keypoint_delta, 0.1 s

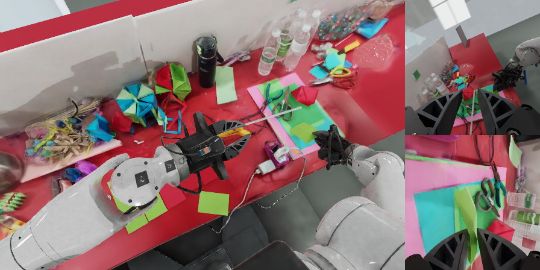R 429 804 398, -31 61 73, -24 -79 56, 9. L 91 479 244, 82 25 51, 39 40 -83, 29. Camera 892, 0 90 44, 100 0 0

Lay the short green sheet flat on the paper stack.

R501513499498494506502507496 L500500500502502496498498504
